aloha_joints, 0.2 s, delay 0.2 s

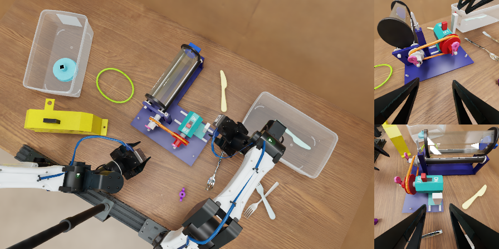R joints -11 122 104 -77 -48 -99, 414 -209 145, 7 74 -67, 99 -10 -1, 44. L joints -65 80 35 4 -36 -19, 234 -28 119, 77 -30 -57, -44 -89 -12, 59. Camera 271 -180 959, 14 8 -99, 49 -87 0
[-1.142, 1.393, 0.619, 0.074, -0.635, -0.331, 0.63, -0.186, 2.134, 1.809, -1.339, -0.840, -1.728, 0.47]

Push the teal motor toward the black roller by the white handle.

[-1.163, 1.516, 0.578, 0.287, -0.702, -0.401, 0.64, -0.186, 2.134, 1.809, -1.339, -0.840, -1.728, 0.48]
